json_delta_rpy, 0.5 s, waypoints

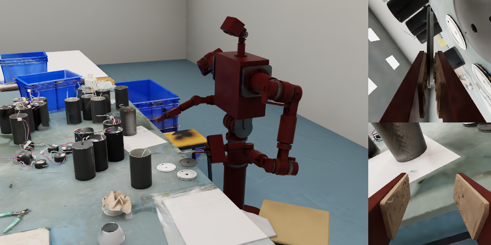R 343 -407 46, 93 0 -38, -13 -94 -31, 36. L 301 143 60, 100 -8 0, 5 53 -85, 5. Camera 948 1740 843, -32 -88 -34, -94 34 0

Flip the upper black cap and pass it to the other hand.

{"right": {"position": {"x": 2.0, "y": 2.6, "z": 1.3}, "rotation": {"roll": 0.1, "pitch": 0.0, "yaw": -0.1}}, "left": {"position": {"x": 6.6, "y": -0.9, "z": 15.1}, "rotation": {"roll": 12.2, "pitch": -0.8, "yaw": -0.2}, "grip": 0.00}}
